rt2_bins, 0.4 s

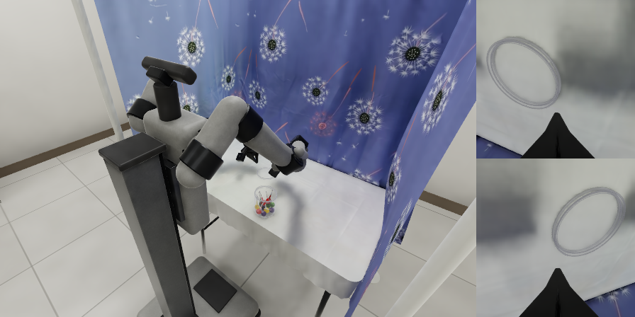R 532 -50 70, 21 37 -90, -13 93 35, 0. L 529 86 59, 18 -36 -91, 1 93 -36, 0. Camera -353 -539 814, 63 54 -56, 65 -76 0

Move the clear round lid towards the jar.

0 129 128 128 128 128 128 255 128 128 128 128 128 128 255
